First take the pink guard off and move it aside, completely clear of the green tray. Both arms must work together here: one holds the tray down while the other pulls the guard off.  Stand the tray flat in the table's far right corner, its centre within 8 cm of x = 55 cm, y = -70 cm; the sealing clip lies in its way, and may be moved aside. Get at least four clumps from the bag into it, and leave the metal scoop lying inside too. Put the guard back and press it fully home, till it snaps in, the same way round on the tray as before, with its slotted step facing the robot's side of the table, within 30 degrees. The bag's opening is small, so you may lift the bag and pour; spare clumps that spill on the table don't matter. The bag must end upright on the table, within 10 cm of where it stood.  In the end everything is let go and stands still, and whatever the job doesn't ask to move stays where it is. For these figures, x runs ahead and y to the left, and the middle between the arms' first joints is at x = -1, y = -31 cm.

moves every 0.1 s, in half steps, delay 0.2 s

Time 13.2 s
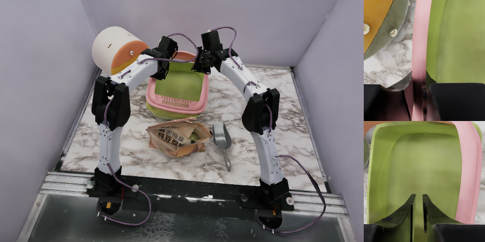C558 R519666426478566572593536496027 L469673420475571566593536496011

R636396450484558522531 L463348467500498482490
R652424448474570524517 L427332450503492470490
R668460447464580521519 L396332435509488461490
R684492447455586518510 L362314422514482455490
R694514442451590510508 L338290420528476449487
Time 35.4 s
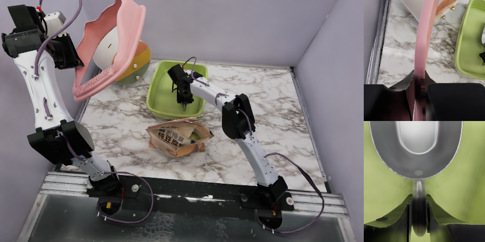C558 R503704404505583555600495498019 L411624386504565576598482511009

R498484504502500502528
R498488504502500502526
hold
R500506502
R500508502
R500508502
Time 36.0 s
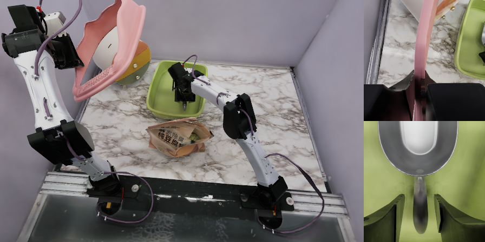C558 R503701404505583556600496497046 L411624386504565576598482511009

R499482494
R499458486
R510410479502504500500
R522368472506506501500
R555362491515516507506
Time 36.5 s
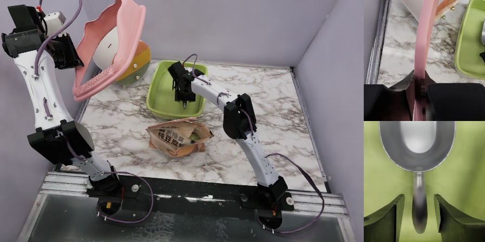C558 R503698403505583555600495497046 L411624386504565576598482511009

R585368512525524512506
R597414525529524513505
R598466537531524513500
R582500543531520513500
R562512543532514515500
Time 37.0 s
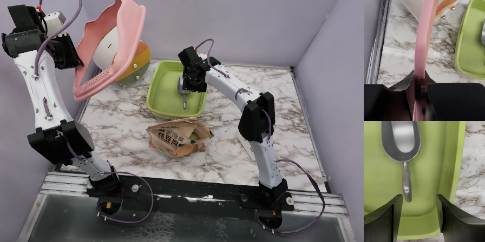C558 R518675402508576565599502486052 L411624386504565576598482511009

R538502541530508515500
R526488540528506516500
R509480535523502512500
R500486522515498509500
R493496513509496505500
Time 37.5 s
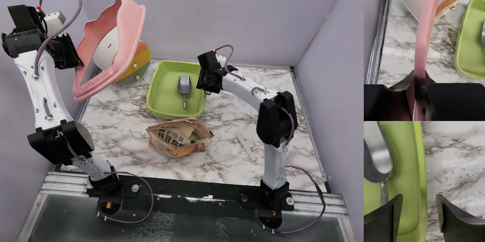C558 R529677407510568573597510477052 L411624386504565576598482511009

R493504507504496502500
R496508502
R496508500
R496508500
R496504500
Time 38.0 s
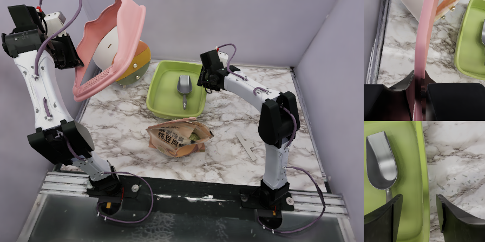C558 R528676409509566575597513478052 L411624386504565576598482511009

R496498502
R496500500
hold
hold
hold
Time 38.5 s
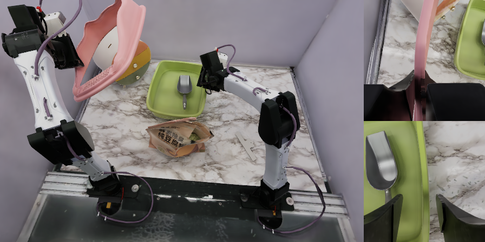C558 R528677409508565576597513479052 L411624386504565576598482511009

hold
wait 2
R500518504
R501536510
R500566518
R498588526
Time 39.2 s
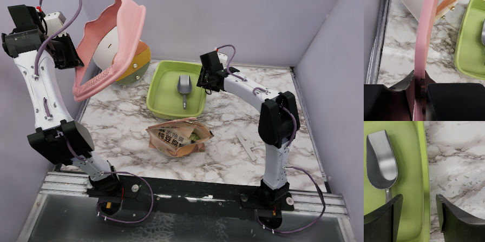C558 R528678409507565575597513479052 L411624386504565576598482511009

R497598528
R496606526
R500596522
R500578518
R499554514
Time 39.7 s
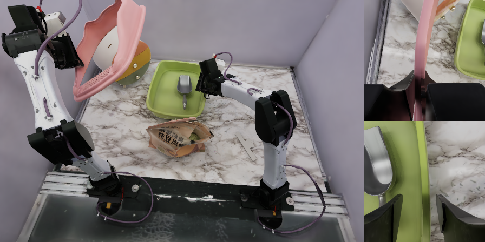C558 R527689411507565576597514480052 L411624386504565576598482511009

R499544512
R501542508
R502544504494500497500
R502546504494500497500
R502546502494500497500
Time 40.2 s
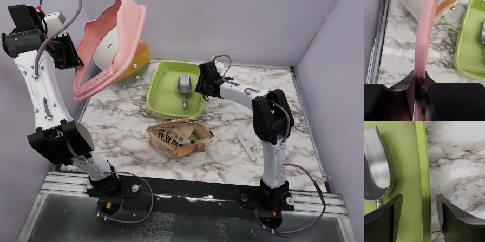C558 R527690413506563578597515480052 L411624386504565576598482511009

R504544502494500497460
R504528500496500498460
R502510500498500500460
R498496502500500500486
R500496500500500498488
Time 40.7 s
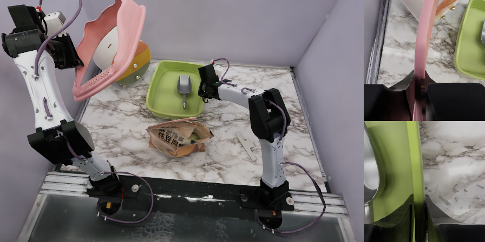C558 R527696413506565575597514480014 L411624386504565576598482511009

R504498500500502498488
R504498500500502498488
R504498500
R504498500
R504498500
R504498500
R504498500
R504498500
R504498500
R504498500
R504498500
R504498500
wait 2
R504498500
R502478500500500498490
R502456502500498500490
R532434501
R558414501
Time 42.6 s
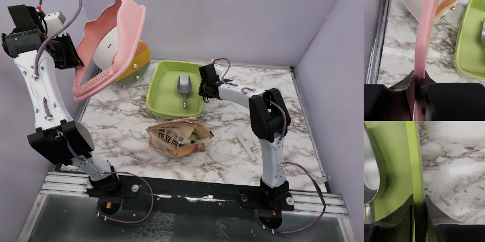C558 R528695413507566575597513479013 L411624386504565576598482511009

R594408496503498506490
R622400493505500508490
R631408488509498511490 L526508500500504504492
R621418485511496515490 L552516499499508508492
R603428487516492519490 L590536500497512516492
